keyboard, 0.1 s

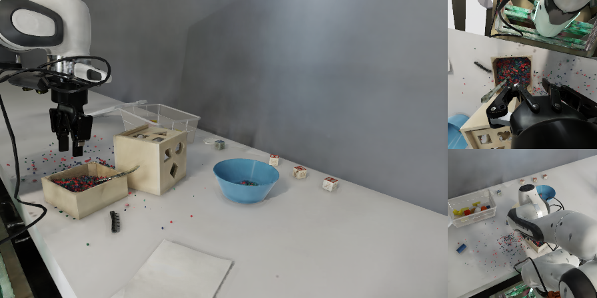R -360 250 628, -4 99 -13, -84 3 54, 56. Camera 360, 2 33 94, 100 -6 0

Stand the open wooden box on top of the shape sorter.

-
